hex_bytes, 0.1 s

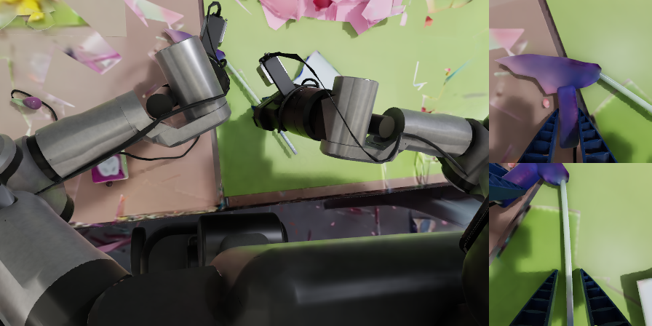R 206 705 203, -25 91 33, 79 0 61, 29. L 66 707 261, 10 90 43, 97 0 -23, 24. Camera 721, 23 97 10, 97 -23 0

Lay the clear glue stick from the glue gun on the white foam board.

8037F17F3808802802FFF800800800800800800FFF
